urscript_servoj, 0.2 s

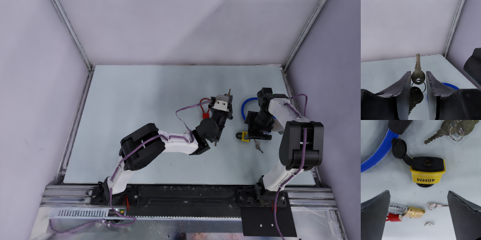R joints -1 97 65 -58 1 98, 296 -279 58, 1 -1 -100, -99 16 -1, 79. L joints -65 120 74 66 -42 4, 342 -156 256, 90 -34 27, -39 -90 17, 19. Camera -186 26 966, 51 1 -86, 1 -100 0
servoj([-0.0151, 1.6850, 1.1264, -1.0187, 0.0088, 1.7083]) # right
rq_move(20) # right
servoj([-1.1317, 2.0949, 1.2986, 1.1596, -0.7370, 0.0758]) # left
rq_move(199) # left

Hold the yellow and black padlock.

servoj([-0.0138, 1.6825, 1.0926, -1.0147, 0.0010, 1.7090]) # right
rq_move(18) # right
rq_move(255) # left
